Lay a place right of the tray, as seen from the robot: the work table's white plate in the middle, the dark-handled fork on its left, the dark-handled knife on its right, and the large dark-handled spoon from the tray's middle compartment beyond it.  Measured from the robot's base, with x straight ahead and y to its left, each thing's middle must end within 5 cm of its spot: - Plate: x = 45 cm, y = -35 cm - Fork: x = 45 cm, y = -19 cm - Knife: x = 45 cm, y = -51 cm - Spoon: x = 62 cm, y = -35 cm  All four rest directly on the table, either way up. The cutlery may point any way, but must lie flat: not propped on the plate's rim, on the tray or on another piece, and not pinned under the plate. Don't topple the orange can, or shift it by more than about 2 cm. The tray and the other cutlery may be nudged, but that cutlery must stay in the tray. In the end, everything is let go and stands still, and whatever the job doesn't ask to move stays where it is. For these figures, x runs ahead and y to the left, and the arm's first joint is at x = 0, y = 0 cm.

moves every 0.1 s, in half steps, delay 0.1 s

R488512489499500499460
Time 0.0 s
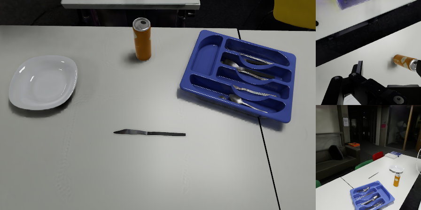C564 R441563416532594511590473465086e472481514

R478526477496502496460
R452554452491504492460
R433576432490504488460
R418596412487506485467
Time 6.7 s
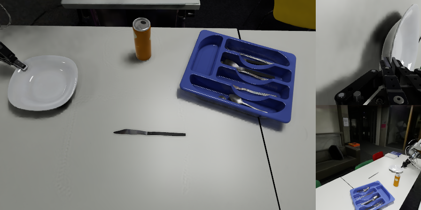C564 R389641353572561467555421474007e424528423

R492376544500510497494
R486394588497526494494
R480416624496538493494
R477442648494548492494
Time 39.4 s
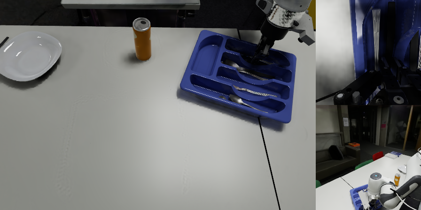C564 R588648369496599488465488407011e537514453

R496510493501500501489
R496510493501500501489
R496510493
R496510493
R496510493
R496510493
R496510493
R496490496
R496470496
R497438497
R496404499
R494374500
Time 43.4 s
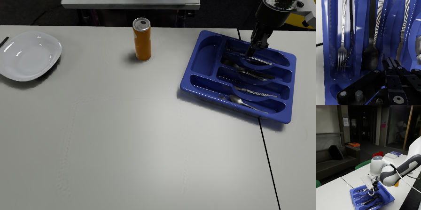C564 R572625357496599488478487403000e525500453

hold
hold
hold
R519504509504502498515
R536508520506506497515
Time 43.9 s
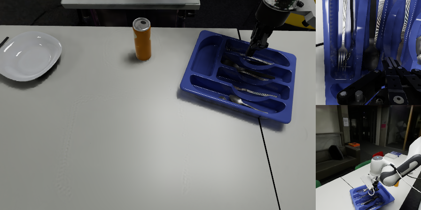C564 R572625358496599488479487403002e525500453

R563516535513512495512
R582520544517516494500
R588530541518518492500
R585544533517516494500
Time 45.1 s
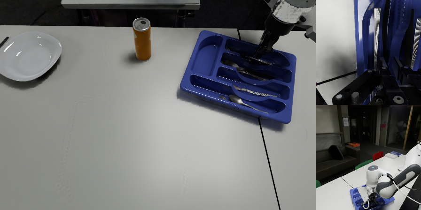C564 R587640369499600499468499405015e532509451

R518524484
R518518484
R516518485
R514520485
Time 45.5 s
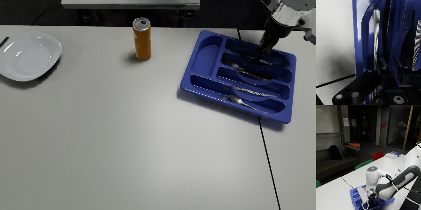C564 R588641369499600499467499405015e533510450

R511520488
R507516490
R504510493
R503502497
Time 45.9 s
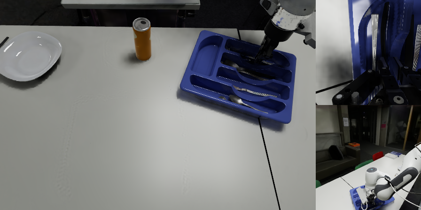C564 R589644367500600499467499406015e534513449

R503496500
R501494501
R499494501
R496496504
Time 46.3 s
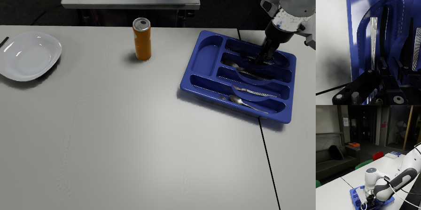C564 R590644366501600499467499405015e534514449

R496496504
R496496504
R496496504
R496496504
R496496504
R496496504
R496496504
R496496504
R496498504
R497498503
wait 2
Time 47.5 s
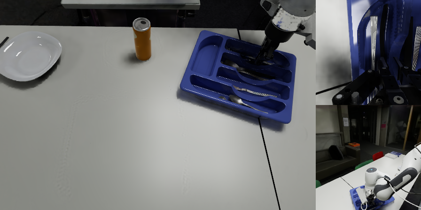C564 R590644367501600499467499406015e534513449

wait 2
R500502506
R503504508
R503508511
R506510511
R504508507
R504504504
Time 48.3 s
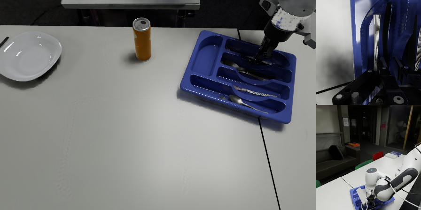C564 R590644368500600500468500405015e534513449

R503504500
R504502498
R504502498
R504502498
R504502498
R503502497
R503502497
hold
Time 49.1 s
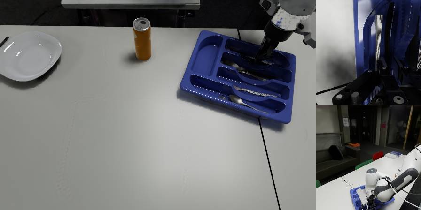C564 R590644368501600500468500405015e534513449

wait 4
R500508500
R500512500
R500518500
R501520499
R501522496
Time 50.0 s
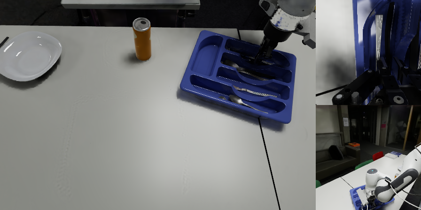C564 R590645369501600499467500406015e535513449

R501520496
R503516494
R503510494
R503510494
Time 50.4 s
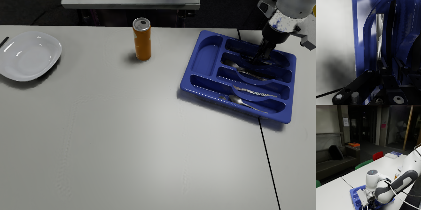C564 R590647369501600499467499406015e535514449

R503510494
R503510494
R503510494
R503510494
R503510494
R503510494500498500495
R503510494500498500495
R503510494
R501510493
R503504494
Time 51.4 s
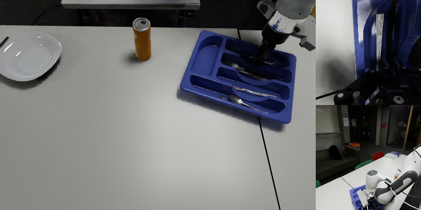C564 R590648369501600499467499406010e535515449

R501504496
R500504497
R500504497
R500504497
R500504497
R500504497
R500504500
R500506500501498501489
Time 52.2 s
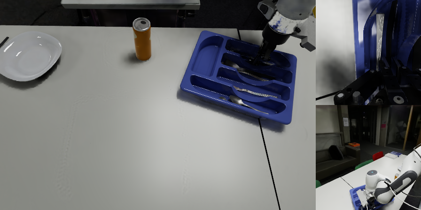C564 R590648368501600499467499406010e535515449

R500506500501498501489
R500504500501498501492
R499504501501500501495
R497504503501500501495
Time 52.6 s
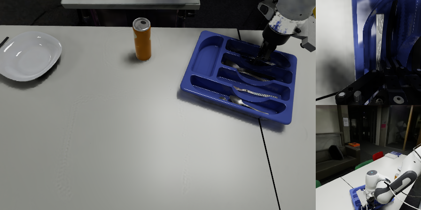C564 R590648368501600499467499406005e535515449

R497504503501500501495
R497504503
R497504503
R497504503
R497504503
R497504503
R497504503
R497494503
R497486503
R497466503
R496446504
R496426504
R495412506
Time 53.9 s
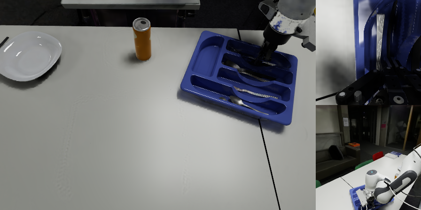C564 R591647367502600498467499406003e535515449

R490392507
R488378510
R469376507506496505497
R449378502507494507497
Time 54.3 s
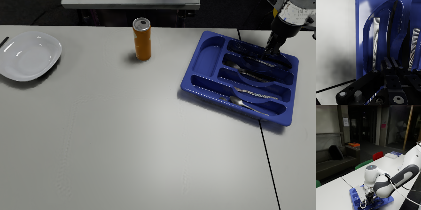C564 R592636365503600498468499405003e532510450

R405404488511488505497
R370430475514480505497
R340452469520476505497
R328464465520474505497
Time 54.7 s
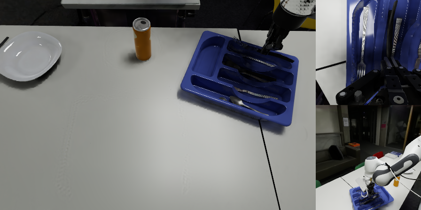C564 R582626360501600501474502404003e527504449

R326468466521472504497
R333466470521470504497
R339466473521470504497
R343464471521470504497
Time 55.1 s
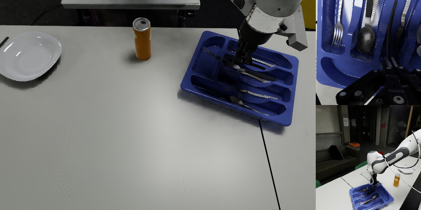C564 R557625350500599510486510402003e519503441

R346462468520470502497
R347462461520470502497
R346466460520470505497
R346470457520470505497
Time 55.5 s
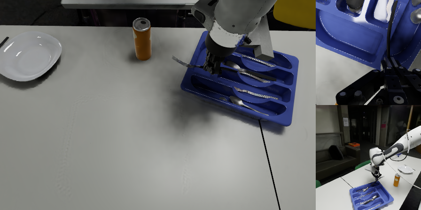C564 R534623343498598518500518402003e512503434

R344478459521468506497
R343480460523468508497
R340482463524466509497
R338482466526466510497
